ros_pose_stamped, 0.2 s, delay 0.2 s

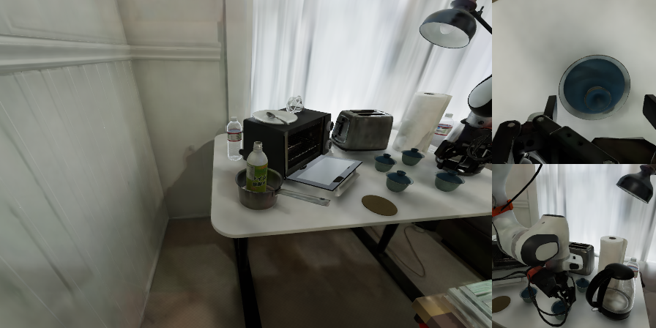R 395 -138 81, 5 -2 -100, 42 91 0, 83. Camera -75 690 433, 86 -16 -48, -17 -98 1
pose: {position: {x: 0.3954, y: -0.1384, z: 0.0811}, orientation: {x: 0.217, y: 0.976, z: -0.005, w: 0.027}}
gripper: {position: 0.0834}

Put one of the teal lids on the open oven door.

pose: {position: {x: 0.3956, y: -0.1397, z: 0.0804}, orientation: {x: 0.215, y: 0.976, z: -0.005, w: 0.027}}
